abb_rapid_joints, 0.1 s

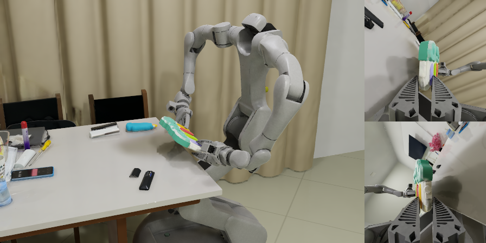R joints -7 -83 -154 -103 102 23 58, 286 -141 70, 33 93 -18, 45 -32 -83, 41. L joints 13 76 144 -106 -101 -20 -51, 300 73 63, 23 -95 -19, -49 -28 83, 45. Camera 969 1680 827, -33 -88 -34, -94 35 0
T_ROB_R: MoveAbsJ [-7.5,-83.0,-154.1,-103.0,101.7,23.2,58.3], vmax, fine, tool0;
T_ROB_R: g_MoveTo 40.9;
T_ROB_L: MoveAbsJ [13.0,75.8,144.3,-105.5,-100.5,-20.2,-50.9], vmax, fine, tool0;
T_ROB_L: g_MoveTo 45.1;

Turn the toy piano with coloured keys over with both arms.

T_ROB_R: MoveAbsJ [-8.7,-82.3,-153.2,-102.4,96.9,32.6,55.8], vmax, fine, tool0;
T_ROB_R: g_MoveTo 36.3;
T_ROB_L: MoveAbsJ [13.2,76.0,143.6,-105.7,-93.5,-28.0,-48.1], vmax, fine, tool0;
T_ROB_L: g_MoveTo 39.2;
